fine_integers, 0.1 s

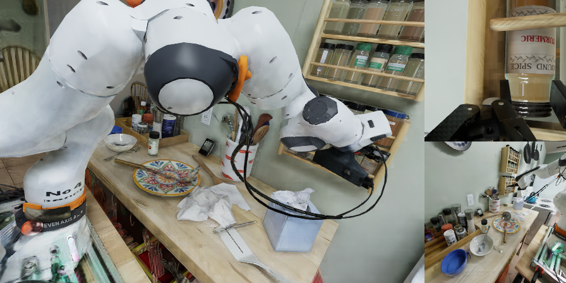R 718 -448 299, 88 -28 -38, 29 96 -3, 38. Camera -86 -517 503, 69 62 -37, 71 -68 18
71783,-44848,29898,2761,19517,-2227,3760

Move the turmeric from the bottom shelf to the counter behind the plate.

72557,-44861,30078,2986,19660,-2061,3797
